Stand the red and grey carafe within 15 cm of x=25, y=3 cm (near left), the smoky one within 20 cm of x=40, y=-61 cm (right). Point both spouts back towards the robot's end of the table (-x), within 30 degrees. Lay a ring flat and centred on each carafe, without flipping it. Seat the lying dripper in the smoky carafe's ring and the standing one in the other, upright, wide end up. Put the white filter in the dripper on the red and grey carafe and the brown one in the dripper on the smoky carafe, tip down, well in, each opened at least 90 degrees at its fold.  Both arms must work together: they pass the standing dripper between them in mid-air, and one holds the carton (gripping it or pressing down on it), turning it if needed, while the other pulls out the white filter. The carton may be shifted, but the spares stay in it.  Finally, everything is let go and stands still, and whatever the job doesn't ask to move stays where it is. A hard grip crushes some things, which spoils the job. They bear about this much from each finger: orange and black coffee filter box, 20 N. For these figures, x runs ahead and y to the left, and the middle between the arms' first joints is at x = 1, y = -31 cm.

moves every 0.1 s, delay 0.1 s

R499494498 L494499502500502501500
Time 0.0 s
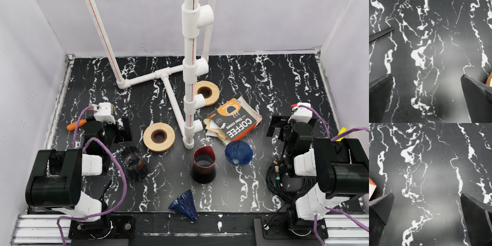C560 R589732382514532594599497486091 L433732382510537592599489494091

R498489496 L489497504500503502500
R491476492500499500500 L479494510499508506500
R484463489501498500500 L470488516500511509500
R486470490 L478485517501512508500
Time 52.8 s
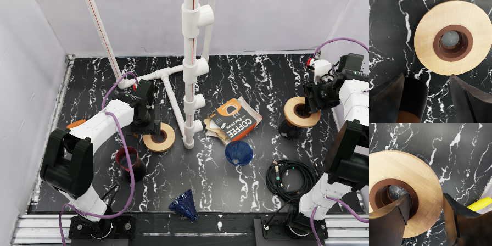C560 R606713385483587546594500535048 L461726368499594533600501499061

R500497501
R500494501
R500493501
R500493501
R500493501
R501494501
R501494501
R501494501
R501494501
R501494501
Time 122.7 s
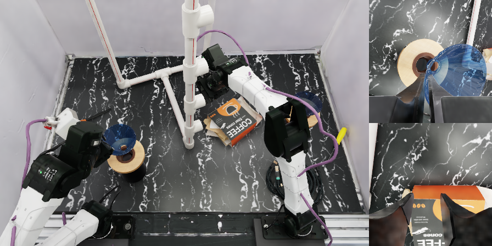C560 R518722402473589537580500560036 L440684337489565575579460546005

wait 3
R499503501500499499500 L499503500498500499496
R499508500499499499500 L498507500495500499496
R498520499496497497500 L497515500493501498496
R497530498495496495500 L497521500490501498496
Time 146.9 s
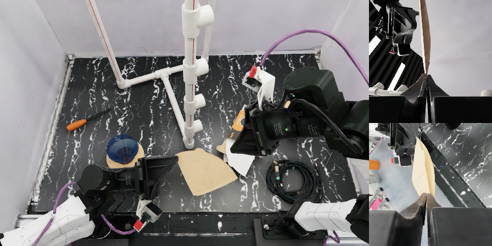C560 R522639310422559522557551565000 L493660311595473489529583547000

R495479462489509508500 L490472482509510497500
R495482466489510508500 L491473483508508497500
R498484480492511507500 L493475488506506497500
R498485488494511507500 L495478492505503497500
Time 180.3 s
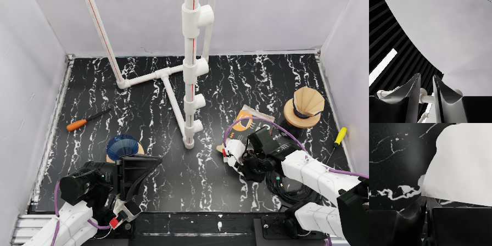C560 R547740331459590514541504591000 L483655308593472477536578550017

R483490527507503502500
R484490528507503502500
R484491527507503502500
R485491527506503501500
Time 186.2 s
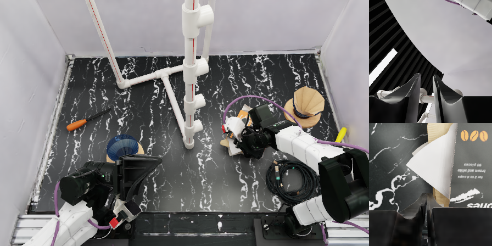C560 R548734352460589521543498590000 L483655308593472477536578550017

R501468516495499495500
R503482512493499493500
R506495507492500492500
R509503501492500492500
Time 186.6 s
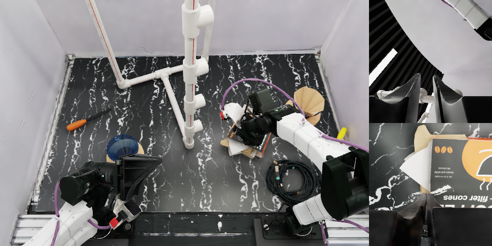C560 R547725358462590521542497591000 L483655308593472477536578550017

R507502500494500494500
R505498502496500496500
R503497502498500497500
R502497502498501498500
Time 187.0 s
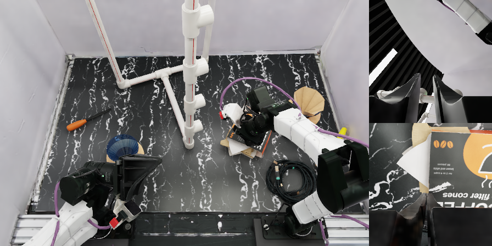C560 R549726358465592517542499591000 L483655308593472477536578550017

R501498502
R501497502
R501498502
hold
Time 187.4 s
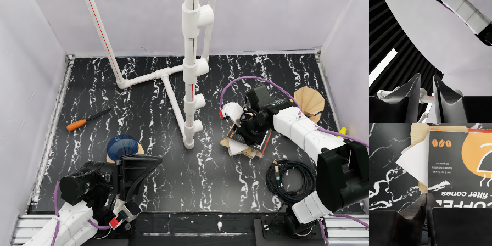C560 R549726358466593517542499591000 L483655308593472477536578550017

hold
hold
hold
hold
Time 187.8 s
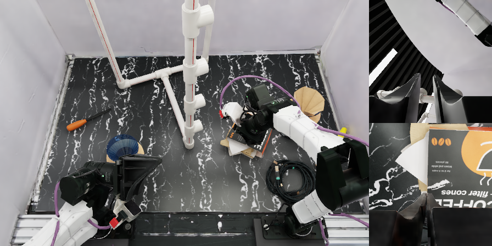C560 R549726358467593516543500590000 L483655308593472477536578550017

hold
L503502505498499500500
L505505509496498499500
L512511519491495500500
L519518529486493500500
L526525537482490502500
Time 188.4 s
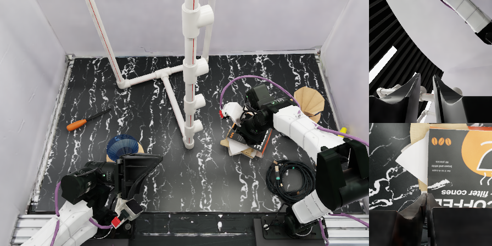C560 R549726358467593516543500590000 L485655310593469480537580548017

L529530543479487503500
L523527538483487503500
L523526535484485504500
L524526533484483505500
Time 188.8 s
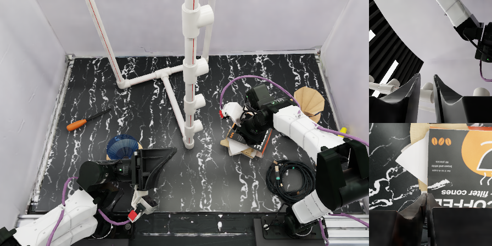C560 R549726358467593516543500590000 L493662320595470495530589535017

L520520523488487505500
L521519524488485506500
L521516526488483506500
L526515525487481507505
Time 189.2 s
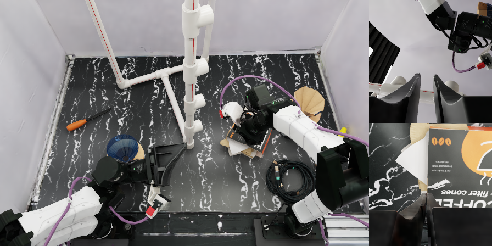C560 R549726358467593516543500590000 L500672327597478511519596523017

L528514523486481508505
L525514523486479508505
L523514522487478508500
L523511519487478507500
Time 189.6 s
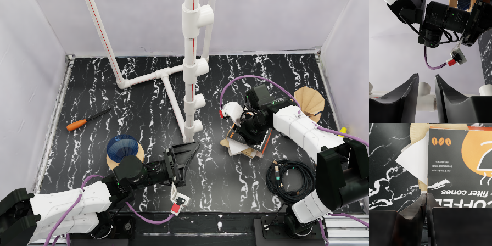C560 R549726358467593516543500590000 L509680331596493527504599510022

L523513517486478507500
L522514514486477506500
L522514512486477506500
L522517509486477505500
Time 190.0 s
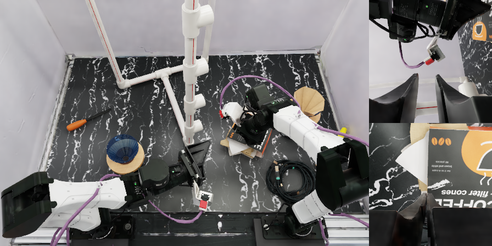C560 R549726358467593516543500590000 L517689335588510546490599497023

L522518507486477505500
L522520505487476504500
L522522502487476504500
L522525500487476504500
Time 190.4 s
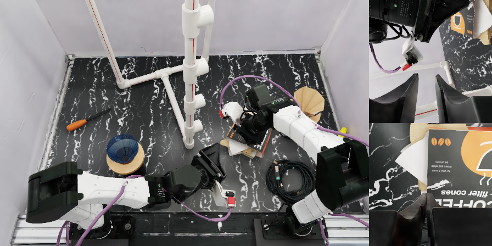C560 R549726358467593516543500590000 L525699338572528564480596481023

L522528499488475504500
L521532498489475503500
L520536496490475504500
L512526495492481502500
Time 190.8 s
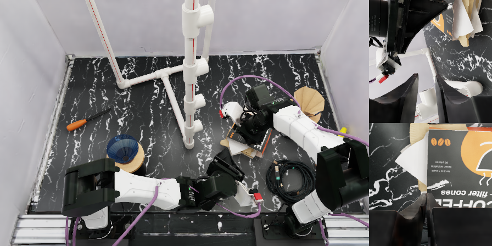C560 R549726358467593516543499590000 L533709338552540576479592466023

L511526494493482502500
L511527494494481501500
L514523494495484500500
L514529495495484501500
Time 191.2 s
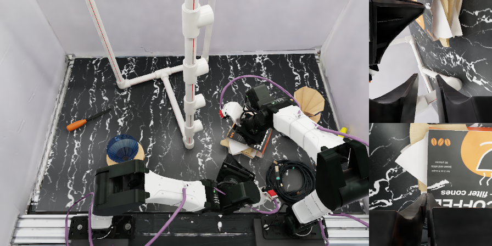C560 R549726358467593516543499590000 L536717338538546581481589459023

L509529496496485502500
L509521497497488501500
L508518501498491500500
L504514504498493500500
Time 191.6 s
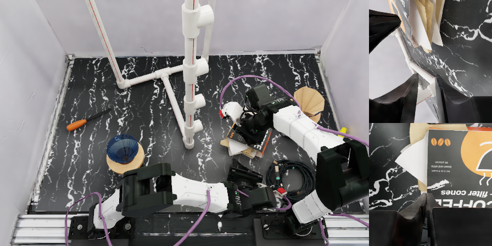C560 R549726358467593516543499590000 L539728338524550583483586452023

L507510506499494499500
L508506505500496498500
L506504508500497498500
L504502509500498498500
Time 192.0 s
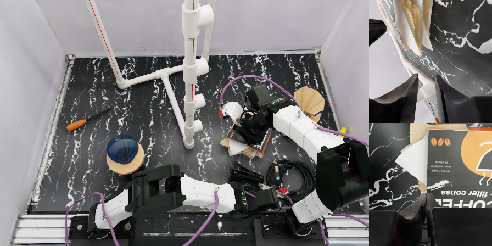C560 R549726358467593516543499590000 L540731339521552583484586451023

L505501511500498497500
L507501511500499497500
L509500509501500497500
L511500508501500496500
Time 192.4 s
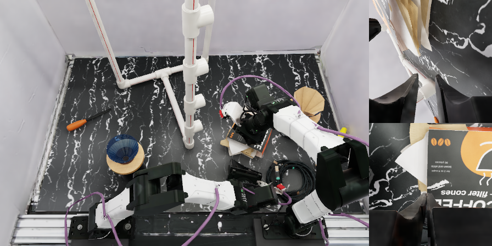C560 R549726358467593516543499590000 L539733342518552584484585451023

L512500507500501496500
L511499506500501496500
L511498505500501496500
L511497503500501496500
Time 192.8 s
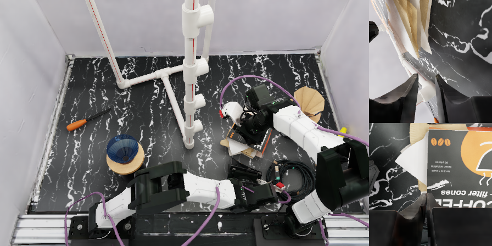C560 R549726358467593516543499590000 L539734343518551584484586451023

L511498502500501497500
L510498502500501497500
L510498501500501497500
L509497501500501497500
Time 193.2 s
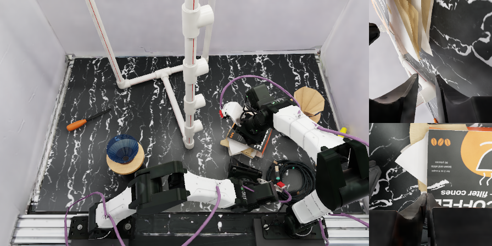C560 R549726358467593516543499590000 L540734343518551584485586451023

L507497501
L504499500
hold
L500502500
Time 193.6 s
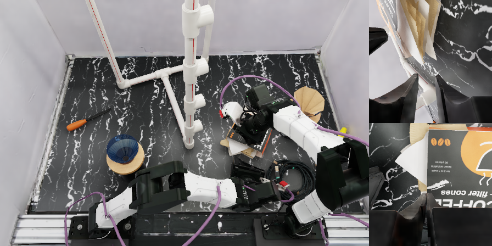C560 R549726358467593516543499590000 L542733344520550584487587452023

L499502500
hold
hold
hold
R500499504
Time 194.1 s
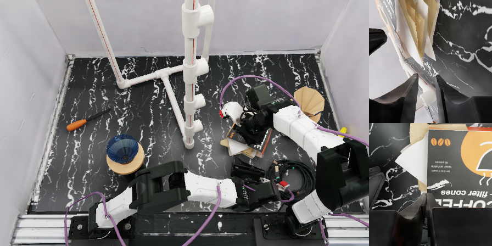C560 R549726358467593516543499590000 L542733344520551584487586451023

R501497507
R502497514 L499501502504500500500
R503498517 L500502504507500499500
R503505513 L500503507515500497500
R503511506497498499500 L498506510521499497500
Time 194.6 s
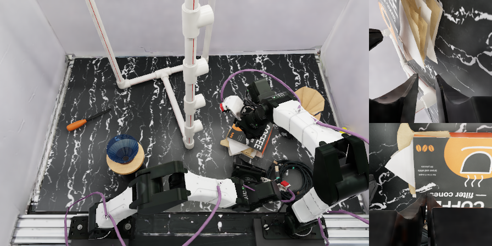C560 R550724365467592519545498589000 L544733344523547585489588454023

R502515498497497499500 L496507512525498497500
R500515497498497500500 L499502512524498496500
R500512497 L500494509519498495500
R500511496 L501487509514497494500
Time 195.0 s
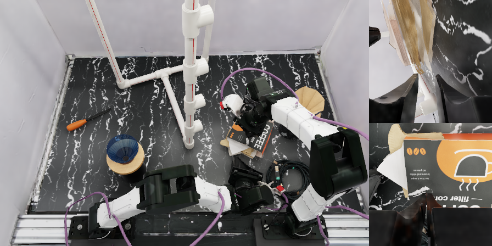C560 R550726366467593518546499589000 L544739347525531592487595472023

R501512494498497500500 L500485509509497494500
R502513492497497499500 L498489510506497496500
R502513491497497499500 L495495508504497499500
R502512491497497499500 L495499507503497500500
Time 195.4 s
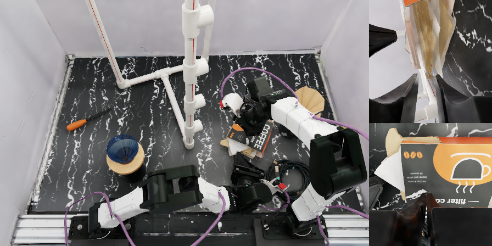C560 R550726367467592519546498589000 L546735350526524594493597477023

R502511491497497499500 L496500506502498501500
R502511490497497499500 L496500503
R502511490497497499500 L497499502
R502510491497498499500 L497498501
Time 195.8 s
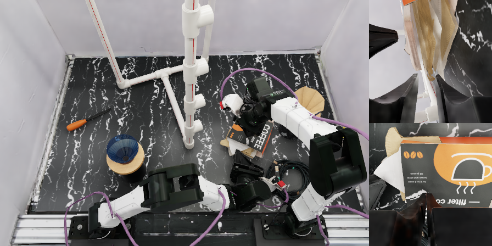C560 R550727366467593518545498589000 L545735352525523594492597478023

R500506495 L498499500
R499502498 L498499500
R499502499 L498499500
R499502499 L497499500
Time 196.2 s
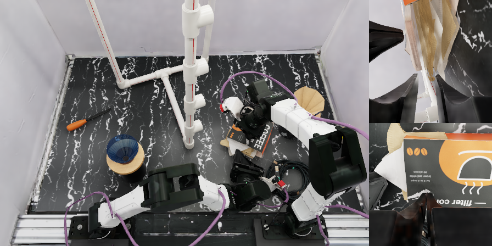C560 R550729365467593516544499590000 L545735352525523594492597478023

R499502499 L497500500
R499502499 L497500500
R499502499 L498501500
R500502499 L498501499
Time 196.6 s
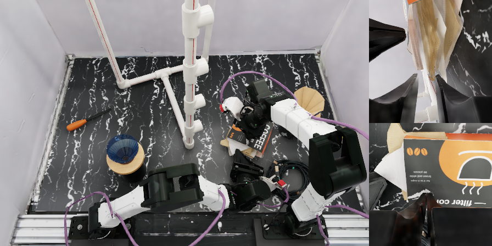C560 R550729365467593516544499590000 L545734352524522594493598479023

R500502499 L499502499
hold
R500501499
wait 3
R500502499 L499501500
L499501501
L499501501
L498501502
L499501502
L499500502
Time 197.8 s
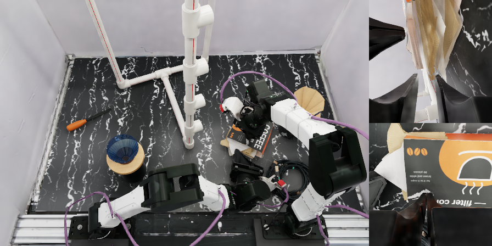C560 R550729365467593516544499590000 L544735352524522595493598479023

hold
L500500502
hold
hold
hold
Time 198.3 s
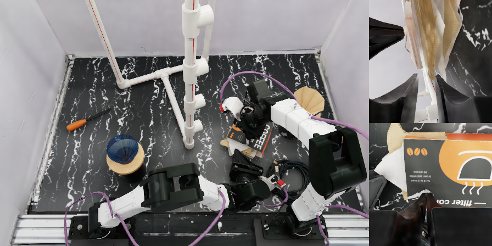C560 R550729365467593516544499590000 L544735352523522595492598479023

hold
hold
L501500500500500499476
L501500499500500499476
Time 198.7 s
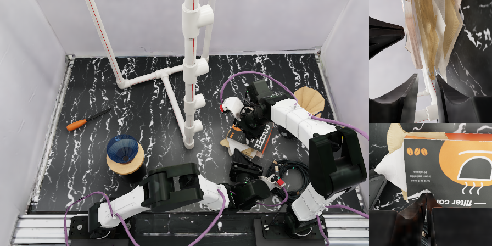C560 R550729365467593516544499590000 L544735352523522595493598480015

L501500500500500500485
hold
hold
hold
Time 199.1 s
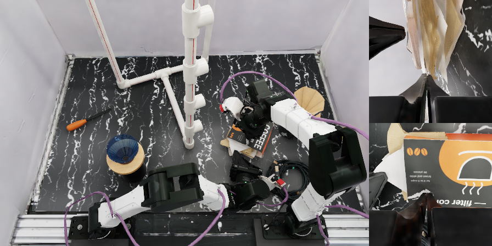C560 R550729365467593516544499590000 L544735352523521595493598480001

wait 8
L500500499
L500499499
L500497499
L500495499
L499493497
L498490494
L494489487
L491488481
L485487472
L480488463
L478487458
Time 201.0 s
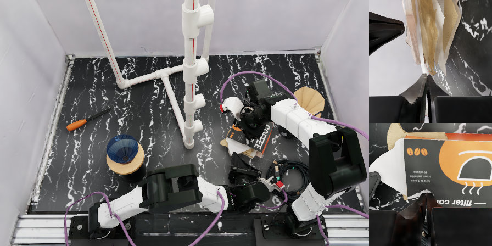C560 R550729365467593516544500590000 L542734349523522595492597479001

L478487457
L477487458501499497500
L476487459501499497500
L475485461501498496500
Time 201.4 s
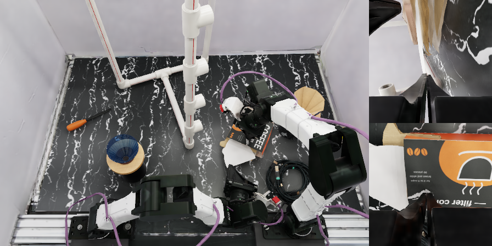C560 R550729365467593516544500590000 L537734336524523594489597479001

L475482462501498496500
L475474465500499496500
L474466467501500496500
L473456471501504496500
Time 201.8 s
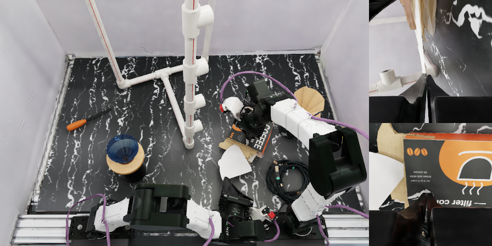C560 R550729365467593516544500590000 L533732326526525593488597478001

L473449474501507496500
L477456481501506496500
L482455483500511496500
L483455483499516498500
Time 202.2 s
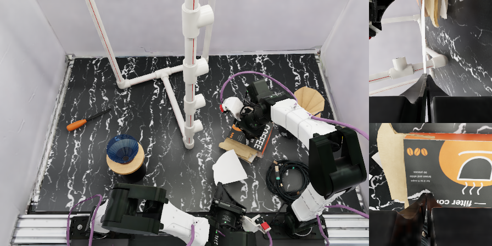C560 R550729365467593516544500590000 L526720318533525591488597478000

L484465486499515499500
R499496497499501501500 L490457486499519496500
R497490496499502502500 L496454487499522494500
R492475492498504505500 L492452490501526495500
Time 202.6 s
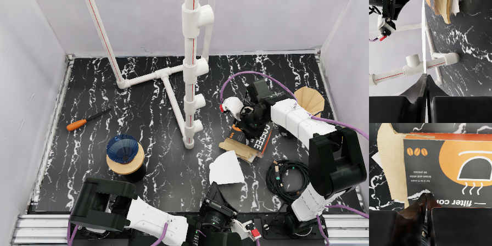C560 R550729365467593516544500590000 L520711316546527585481596479000

R488460488498506507500 L495447491501528494500
R483440482497510511500 L500445494503530492500
R479420481499512513500 L501448496504530492500
R483428487501510511500 L503464497504523493500
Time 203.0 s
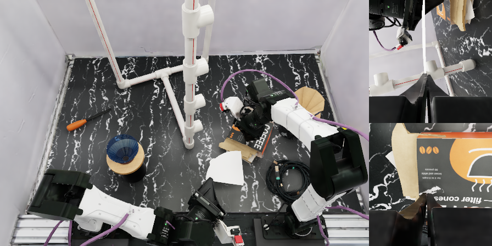C560 R547721361463592514548506587000 L517698314567525570479597485000

R486434486501510510500 L503469499505519494500
R490445481497509509500 L504473498505518494500
R490445478496510509500 L500473499506519493500
R488437479498510510500 L497468500506520490500
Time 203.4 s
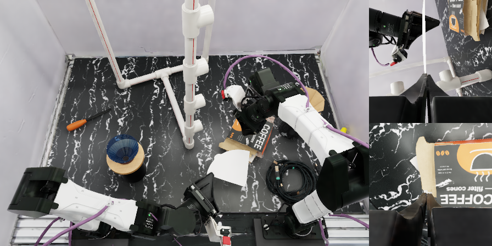C560 R543708359456589516553512584000 L517692315577523559478597492000

R487433478500510511500 L498464498507520489500
R487432477500510511500 L499465496507521489500
R488435475499510511500 L499466495508521489500
R490436473498510511500 L498468494508521489500
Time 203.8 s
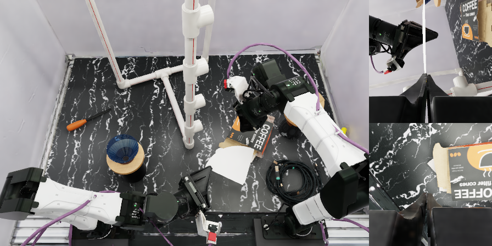C560 R538693355450584519558517580000 L516685317587516547482598500000

R491437472498510511500 L497468492509521489500
R491438470498510511500 L497468490509521488500
R492438469498510511500 L496468488510521488500
R492438468498510511500 L495468488510521488500
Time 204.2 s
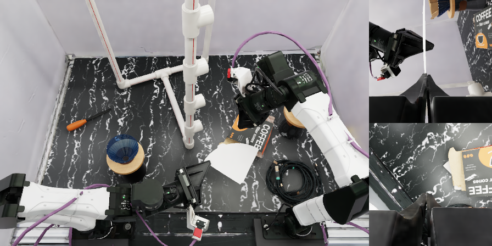C560 R535680350444580521561524575000 L514679317594509534488599508000

R493439467498510511500 L493467486510521488500
R494440465498510511500 L492467484511522488500
R495442463497510512500 L491468482511522488500
R496443461497510512500 L489470480512522489500
